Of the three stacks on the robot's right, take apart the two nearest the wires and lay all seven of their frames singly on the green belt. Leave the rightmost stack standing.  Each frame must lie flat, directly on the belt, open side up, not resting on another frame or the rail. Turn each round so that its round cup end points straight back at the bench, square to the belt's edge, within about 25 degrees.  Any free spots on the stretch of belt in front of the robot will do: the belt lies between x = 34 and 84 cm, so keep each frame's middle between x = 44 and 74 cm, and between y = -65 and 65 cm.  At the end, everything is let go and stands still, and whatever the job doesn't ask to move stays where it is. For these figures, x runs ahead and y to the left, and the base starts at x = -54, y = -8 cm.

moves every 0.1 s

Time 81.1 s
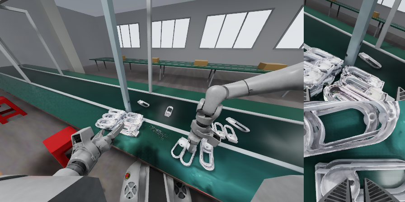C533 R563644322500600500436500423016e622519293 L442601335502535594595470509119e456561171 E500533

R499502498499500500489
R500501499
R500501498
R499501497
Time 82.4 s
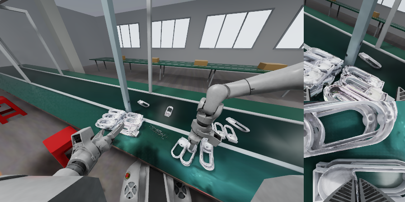C533 R563642322500600500436500423004e622518292 L442601335502535594595470509119e456561171 E500533

R496474503
R495472506
R495472507
R497472505
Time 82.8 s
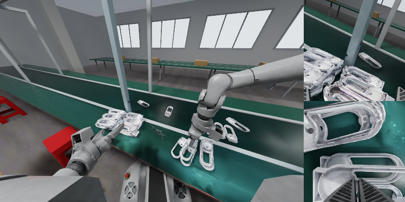C533 R561632323499600499435499424004e622513292 L442601335502535594595470509119e456561171 E500533

R500471504
R500482503
R500492503e498492500
R499497501
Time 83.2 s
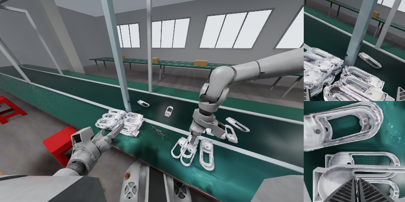C533 R561626323500600500436500423004e621509291 L442601335502535594595470509119e456561171 E500533

R498498501
hold
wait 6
R502500504500506500497
R504500507500511500497
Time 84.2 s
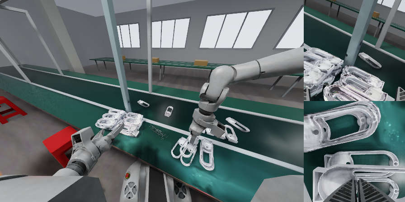C533 R561626324500600499432499427004e621508291 L442601335502535594595470509119e456561171 E500533

R507500515500516499497
R509499519500519499497
R510499523501519500497
R510499522501519500497
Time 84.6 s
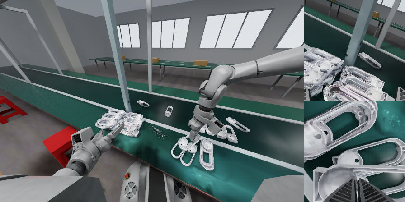C533 R565626330500600499415499447004e621507291 L442601335502535594595470509119e456561171 E500533

R510500521501520500497
R510500522501520499497
R510500522501519499497
R510500522501519500497
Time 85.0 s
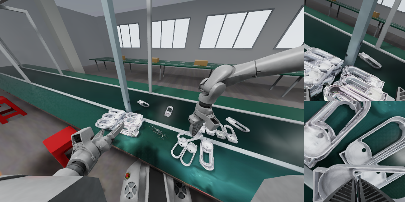C533 R568626338500600499404499474004e621506291 L442601335502535594595470509119e456561171 E500533

R511500521501520500497
R511501521501520499497
R510501521500519499497
R510502520500519500497e501509502
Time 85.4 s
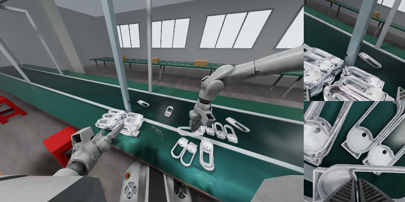C533 R572626346500600500400500502004e621507292 L442601335502535594595470509119e456561171 E500533

R512503519500520500497e502510500
R510503518500520500497
R510503520500519500497
R510503519500519500497
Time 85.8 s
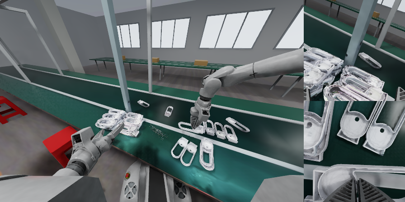C533 R576627353499600499405499530004e621509292 L442601335502535594595470509119e456561171 E500533

R511503519500520499497
R510504519501520499497
R510504519501519499497
R509503519500519500497
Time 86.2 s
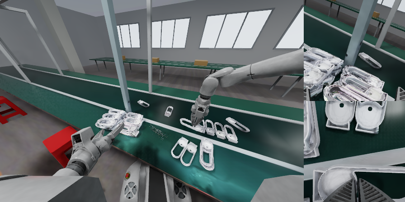C533 R580628360500600500417500556004e620510294 L442601335502535594595470509119e456561171 E500533

R509503520500520500497
R510505519500520500497
R510506519500519500497
R510506519500519499497
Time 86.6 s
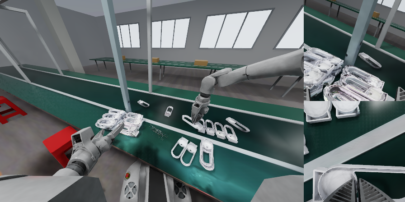C533 R584630368499600500437500577004e618513297 L442601335502535594595470509119e456561171 E500533

R509506518500519499497
R509507518500519499497
R509507518500520500497
R509508518500520500497
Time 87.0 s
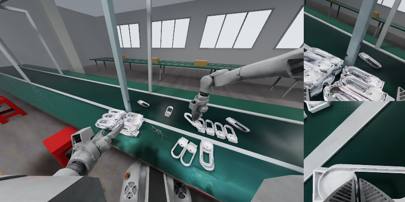C533 R587631374499600500458500591004e616515300 L442601335502535594595470509119e456561171 E500533

R509509517500519499497
R509509517500519499497
R508511516500519500497
R508514514500520500497
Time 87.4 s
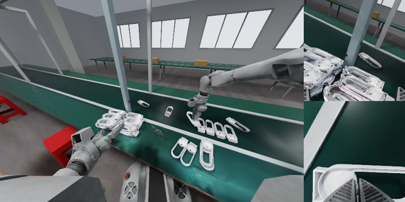C533 R591635381499600500485500599004e612519304 L442601335502535594595470509119e456561171 E500533

R506518511500520499497
R504519510500519499497
R502518506500519500497
R502516503500519500497
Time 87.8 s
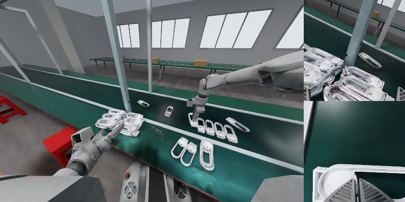C533 R593642384499600500517500598004e608525308 L442601335502535594595470509119e456561171 E500533

R501513501500517499497
R500511502500515499497
R500510502501508500497
R500510501
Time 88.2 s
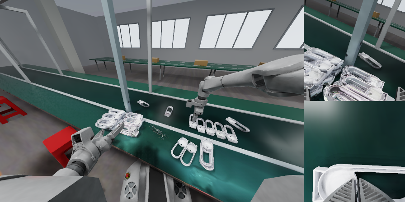C533 R593646385500600500533500594004e606528309 L442601335502535594595470509119e456561171 E500533

R499509500
R498508501
R498506502
R497506503
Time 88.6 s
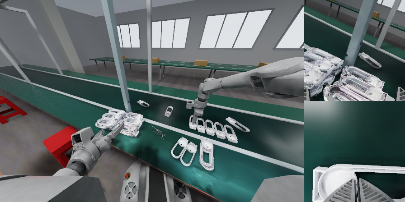C533 R594649384500600500534500594004e606530309 L442601335502535594595470509119e456561171 E500533

R497506503
R497506502
R497504502
R497502503500499500521
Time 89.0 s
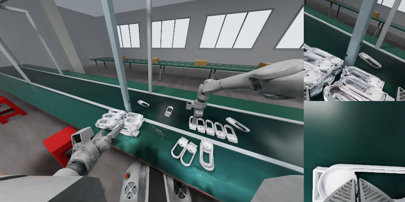C533 R594650384500600500534500594006e605531309 L442601335502535594595470509119e456561171 E500533

R497500503500499500521
R496500502500499501516
R497500502
R498500502
